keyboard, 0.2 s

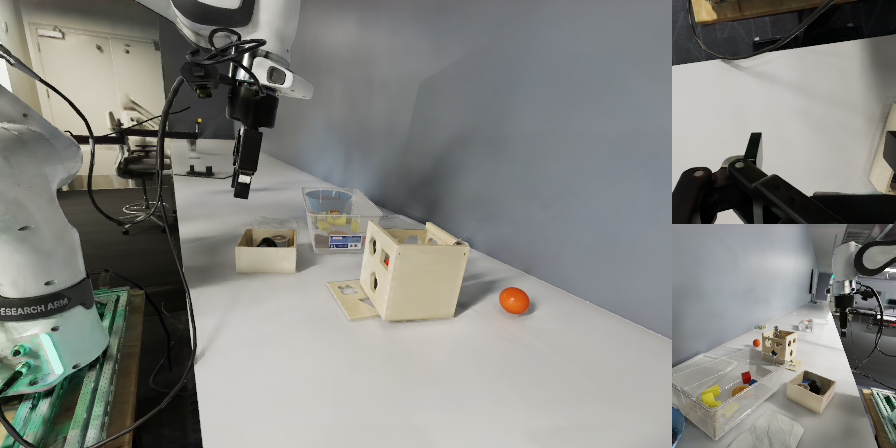R -156 130 537, -17 98 -11, -33 5 94, 87. Camera 344, 2 31 95, 100 -5 0

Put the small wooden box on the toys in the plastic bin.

> d1 f3 w7 e1 x10
